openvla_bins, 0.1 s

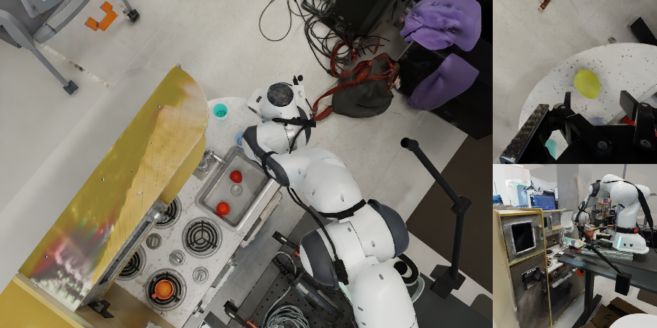R 82 -119 1460, 0 17 98, 18 97 -17, 69. Camera 1562, 0 -15 -99

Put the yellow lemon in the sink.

128 128 131 128 128 128 199
